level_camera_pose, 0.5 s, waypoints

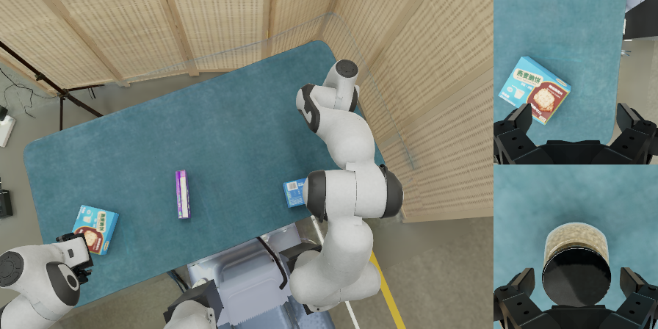R 297 1245 490, 0 100 -1, -21 -1 -98, 85. L -495 1026 -65, -2 100 1, 38 1 -92, 85. Camera 1343, -1 98 21, 100 1 0
R574811373500600499479499402085 L376756234498600501538501408085

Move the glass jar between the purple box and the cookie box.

R574820373500600500478500402085
